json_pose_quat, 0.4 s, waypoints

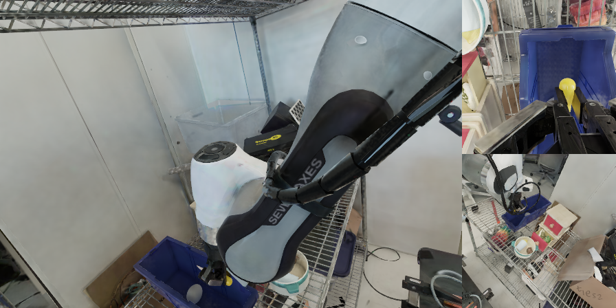R 691 132 168, 27 1 -96, -3 100 0, 15. Camera 349 346 615, 66 -66 -36, -75 -61 -25
{"arm": {"position": [0.691, 0.132, 0.168], "rotation": [0.135, -0.017, 0.991, 0.004], "gripper": 0.015}}

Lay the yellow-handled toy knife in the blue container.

{"arm": {"position": [0.717, 0.150, 0.126], "rotation": [0.163, -0.017, 0.987, 0.006], "gripper": 0.000}}
